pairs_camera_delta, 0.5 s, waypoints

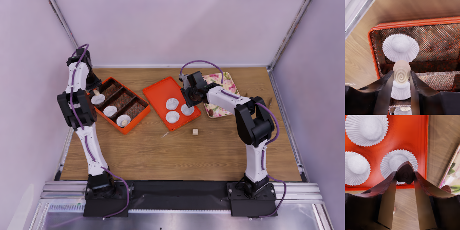R 90 -65 1062, -28 -2 96, 87 -43 24, 28. L -406 -126 1082, -23 28 93, 72 -60 35, 26. Camera 952, -2 -53 -85

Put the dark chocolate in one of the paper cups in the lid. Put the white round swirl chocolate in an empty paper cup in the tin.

R: position x=-7 y=-3 z=-6 rotation rx=+1.0 ry=-1.4 rz=-0.4 grip=-5 | L: position x=-11 y=+3 z=+15 rotation rx=-1.1 ry=-0.8 rz=-1.9 grip=-11
